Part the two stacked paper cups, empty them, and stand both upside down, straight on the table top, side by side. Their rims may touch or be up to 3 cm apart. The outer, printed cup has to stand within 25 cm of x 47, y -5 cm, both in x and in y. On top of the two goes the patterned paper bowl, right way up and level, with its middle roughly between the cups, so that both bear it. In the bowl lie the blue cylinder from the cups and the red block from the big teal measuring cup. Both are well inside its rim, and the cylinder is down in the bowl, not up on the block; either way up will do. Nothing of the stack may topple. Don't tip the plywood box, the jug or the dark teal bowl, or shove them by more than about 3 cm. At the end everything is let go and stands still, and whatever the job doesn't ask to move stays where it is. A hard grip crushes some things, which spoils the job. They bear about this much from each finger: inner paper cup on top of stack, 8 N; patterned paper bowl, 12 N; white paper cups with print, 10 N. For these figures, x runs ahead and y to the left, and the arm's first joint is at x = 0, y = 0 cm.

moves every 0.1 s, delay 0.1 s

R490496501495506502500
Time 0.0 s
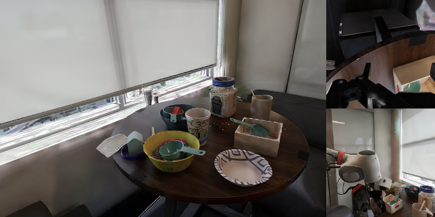C522 R623573389464593503432476430088e694493279

R480493503490512504500
R471489504485517506500
R466487506482519506500
R464486507481520505500
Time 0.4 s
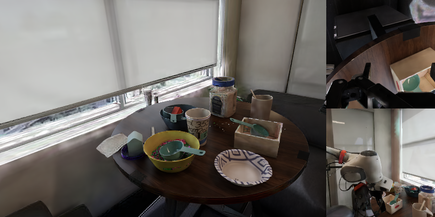C522 R619571389460592500427467440088e693492281

R463486507480520505500
R463486507480521505500
R463486506480521505500
R464487506480521505500
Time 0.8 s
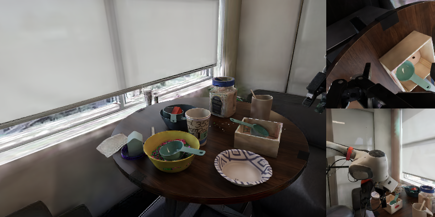C522 R609568390453588492419453463088e688489288

R464487506480520505500
R464487506480520506500
R464488505480520506500
R463489505480521506500
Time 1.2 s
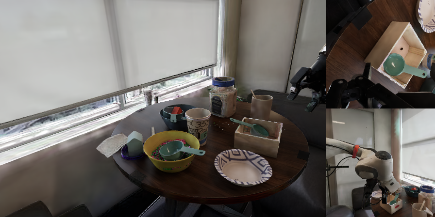C522 R599565392445582488418443490088e684486293

R463490505480521506500
R463491506480521506500
R463492508481521506500
R462494509481521506500
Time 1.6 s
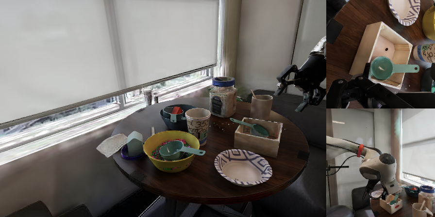C522 R590563393436575484423439518088e680485297

R462495509481522506500
R462497509481522505500
R462498510482522505500
R462499509482522505500
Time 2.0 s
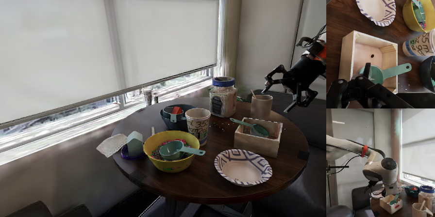C522 R580562394428568484434440544088e676484301

R463501509482522506500
R463503508481522506500
R464506507481522506500
R465508506481522506500
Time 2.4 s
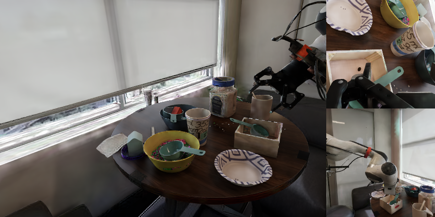C522 R568562397420559489451446569088e672483304

R466509505481522506500
R467510504481522505500
R467510504480522505500
R467511504480522505500
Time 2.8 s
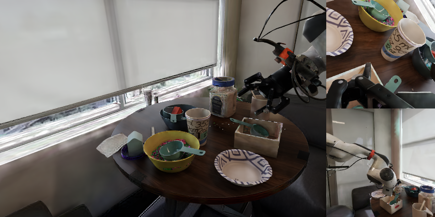C522 R559564399415553496468456584088e668483307

R467512505480522506500
R467513505481522506500
R467513506481522506500
R469511507482521505500
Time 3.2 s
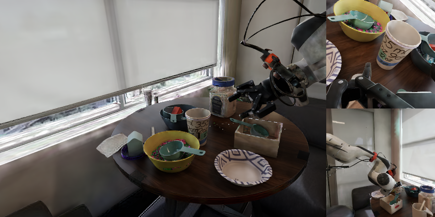C522 R549567400412547504490472595088e663483309

R471509507483519504500
R474507508486516503500
R481504507490512502500
R484503507492510502500
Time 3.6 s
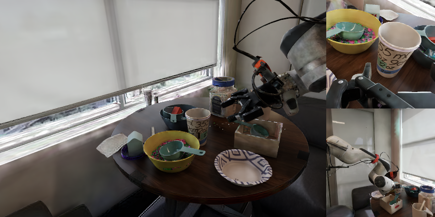C522 R541570401411544513508487599088e658483312

R487502507492509502500
R487502506492509502500
R487502505493509502500
R486502504493508502500
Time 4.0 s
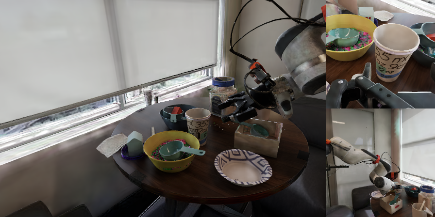C522 R539571402411543516514493599088e655484313

R486503504493508501500
R488503504494507501500
R491501503496505500500
R493500503497504500500
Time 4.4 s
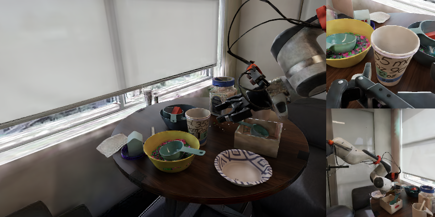C522 R536572402411542519520498598088e653484314

R495499502498503500500
R496499502498503500500
R497499501498503500500
R497499501
